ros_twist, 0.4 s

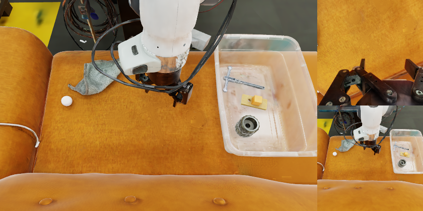R 465 104 172, 0 -2 -100, 51 86 -2, 81. Camera 730 95 657, -44 0 -90, 1 100 0

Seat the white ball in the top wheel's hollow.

twist: {linear: {x: -0.022, y: -0.142, z: -0.032}, angular: {x: 0.01, y: 0.02, z: 0.01}}
gripper: {position: 0.074}
